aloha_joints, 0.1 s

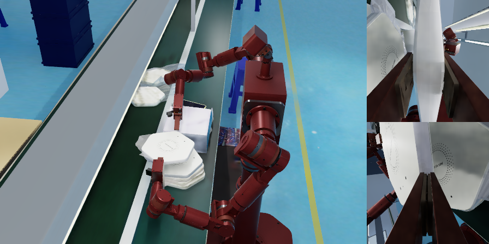R joints -37 67 37 -97 91 64 48, 373 -17 182, -5 83 -55, 8 -54 -83, 0. L joints 59 83 -95 -84 -94 90 -26, 405 229 170, 10 -99 -1, 0 -1 100, 20. Camera 122 1552 1300, 11 -82 -56, -99 -14 0
[1.028, 1.446, -1.657, -1.469, -1.637, 1.579, -0.449, 0.27, -0.641, 1.167, 0.639, -1.687, 1.583, 1.121, 0.845, 0.00]

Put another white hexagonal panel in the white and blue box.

[1.064, 1.448, -1.663, -1.559, -1.613, 1.532, -0.503, 0.00, -0.704, 1.148, 0.687, -1.676, 1.649, 1.072, 0.764, 0.54]
